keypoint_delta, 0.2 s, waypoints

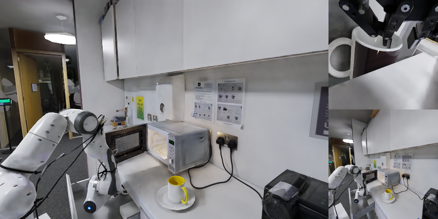R -358 681 1070, 8 23 97, -64 -73 22, 35. Camera 548, 0 14 99, 100 1 0

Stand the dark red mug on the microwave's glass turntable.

R500497499496497501502504499
